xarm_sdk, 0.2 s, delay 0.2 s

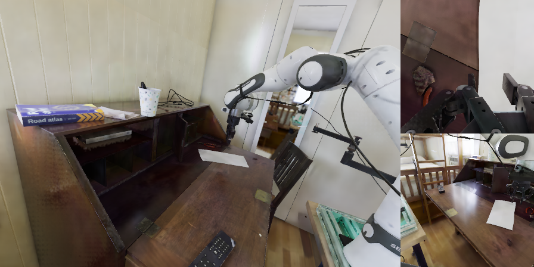R 551 -492 96, 3 -2 -100, -41 91 -2, 40. Camera 386 491 447, 32 -89 -33, -91 -39 17
arm.set_servo_cartesian([551.5, -492.4, 96.5, -178.6, 1.0, -156.0])
arm.set_gripper_position(385)

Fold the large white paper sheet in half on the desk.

arm.set_servo_cartesian([502.3, -477.4, 191.1, -180.3, -0.2, -155.6])
arm.set_gripper_position(383)
